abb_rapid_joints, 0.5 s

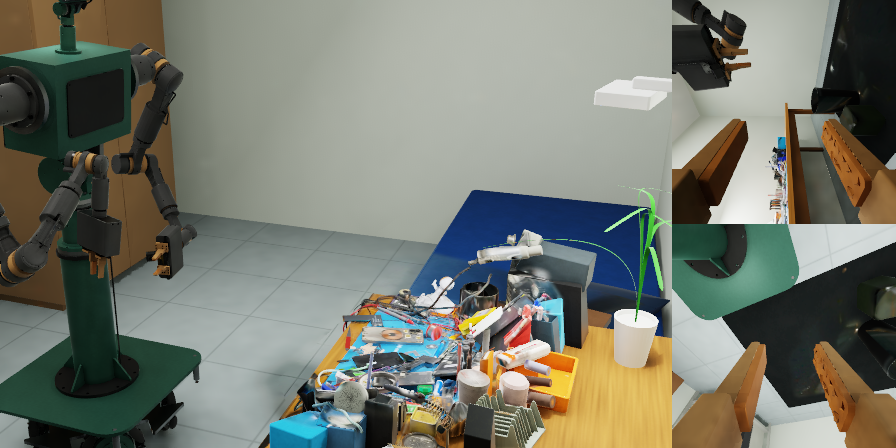R joints 129 -88 11 120 44 -126 -149, 198 -192 124, -6 -14 -99, 93 -36 -1, 25. L joints -64 -85 116 -78 71 -59 51, 187 87 28, 17 -98 -1, -1 1 -100, 41. Base. Head 0 36. Camera 1413 -1690 922, -33 88 -34, 94 35 0
T_ROB_R: MoveAbsJ [128.8,-87.7,11.4,119.8,43.9,-126.4,-148.8], vmax, fine, tool0;
T_ROB_R: g_MoveTo 25.5;
T_ROB_L: MoveAbsJ [-63.8,-85.5,116.1,-77.9,71.0,-58.8,50.6], vmax, fine, tool0;
T_ROB_L: g_MoveTo 41.1;
Set_base [0.0,0.0,0.0];
Set_head [0.0,35.7];

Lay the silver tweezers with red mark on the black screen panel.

T_ROB_R: g_MoveTo 25.8;
T_ROB_L: g_MoveTo 40.4;
Set_base [22.3,-11.0,1.4];
